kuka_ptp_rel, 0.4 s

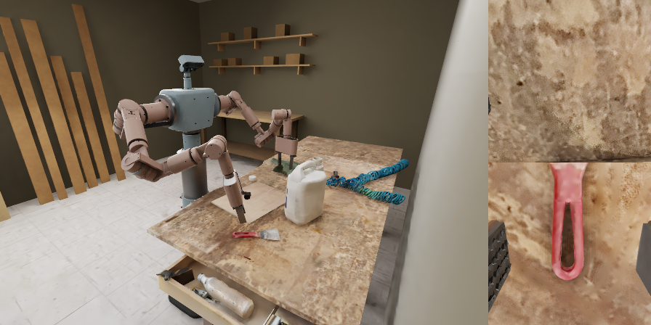R joints -36 67 57 -78 48 100 -9, 561 -284 105, 21 16 -96, 60 -80 0, 59. L joints -128 -81 125 -103 -34 127 -123, 454 352 105, 0 0 -100, 97 -23 0, 82. Camera 1063 -1011 662, -53 78 -34, 83 56 0

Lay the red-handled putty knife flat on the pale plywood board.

R: PTP_REL {A1 -4.32, A2 2.41, A3 -1.31, A4 5.25, A5 -4.04, A6 -7.64, A7 -1.42}
R: GRIP(56.1)
